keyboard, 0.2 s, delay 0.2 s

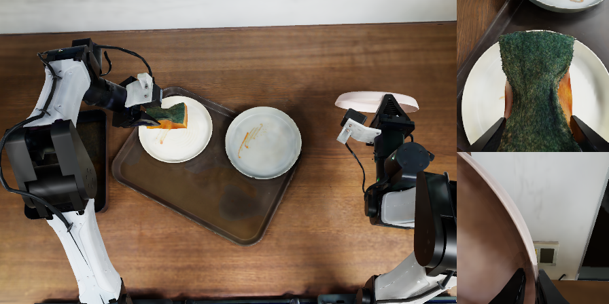R 324 723 410, 14 -1 99, -1 -100 -1, 10. L -188 787 417, 66 75 3, 3 1 -100, 44. Camera 890, -2 93 38, 100 2 0

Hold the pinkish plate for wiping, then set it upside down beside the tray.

R> a3 f18 s24 k7 j1 z29 L> x4
